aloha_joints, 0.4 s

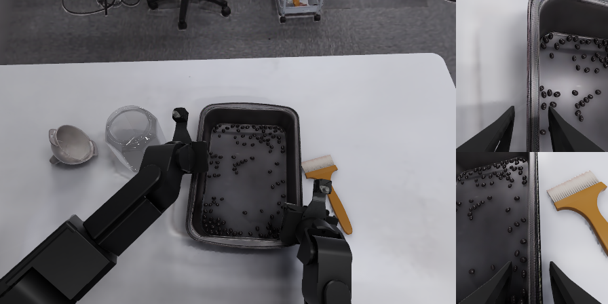R joints -1 2 2 -100 -15 -6 58, 431 -173 41, 68 17 -71, -1 -97 -24, 43. L joints 36 -9 -47 73 47 39 -54, 547 52 39, 48 -22 -85, -1 -97 24, 39. Camera 212 -64 720, 46 6 -89, 7 -100 -3
[0.630, -0.158, -0.822, 1.272, 0.816, 0.684, -0.947, 0.39, -0.013, 0.036, 0.038, -1.754, -0.265, -0.099, 1.004, 0.43]

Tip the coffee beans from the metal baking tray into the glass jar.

[0.630, -0.158, -0.821, 1.271, 0.817, 0.684, -0.947, 0.36, -0.008, 0.036, 0.041, -1.751, -0.265, -0.101, 1.002, 0.39]
